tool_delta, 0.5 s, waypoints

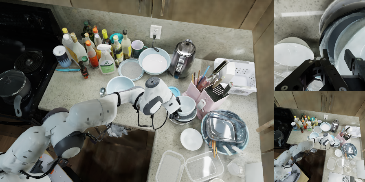R 235 1098 424, 49 86 -12, 27 -2 96, 36. Camera 1223, -1 89 46, 100 1 0

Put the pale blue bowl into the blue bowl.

R496502503499500501501
